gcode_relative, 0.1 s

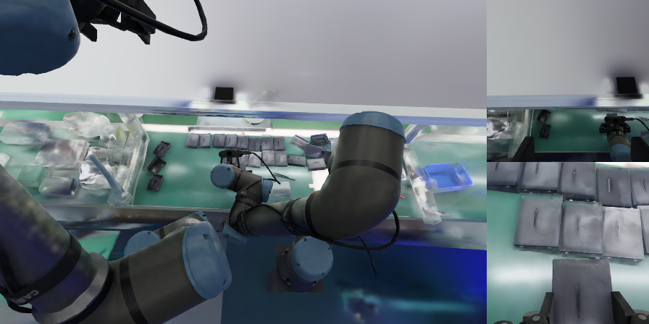R 361 -16 49, 49 -15 -86, 0 -99 17, 54. L 264 177 741, 50 1 -87, -1 -100 -2, 88. Camera -135 -45 1023, 49 1 -87, 4 -100 1

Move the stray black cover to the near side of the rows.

T1 G91 G1 X0.7 Y-0.6 Z-0.6 A0.0 B0.0 C0.0 S43.6
